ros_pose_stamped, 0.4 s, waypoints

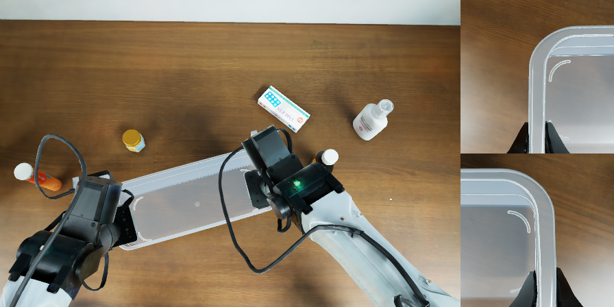R 311 -74 97, 30 9 -95, 29 -96 0, 12. L 222 223 102, 32 8 -94, 30 -95 2, 11. Camera 152 -1 790, 29 1 -96, 2 -100 0
right_pose: {position: {x: 0.3114, y: -0.0740, z: 0.0970}, orientation: {x: -0.976, y: -0.145, z: -0.158, w: 0.024}}
right_gripper: {position: 0.0119}
left_pose: {position: {x: 0.2219, y: 0.2227, z: 0.1019}, orientation: {x: -0.974, y: -0.152, z: -0.165, w: 0.016}}
left_gripper: {position: 0.0105}

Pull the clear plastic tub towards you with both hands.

right_pose: {position: {x: 0.2633, y: -0.0771, z: 0.0983}, orientation: {x: -0.984, y: -0.054, z: -0.169, w: 0.008}}
right_gripper: {position: 0.0000}
left_pose: {position: {x: 0.2258, y: 0.2287, z: 0.0985}, orientation: {x: -0.985, y: -0.059, z: -0.164, w: 0.010}}
left_gripper: {position: 0.0000}
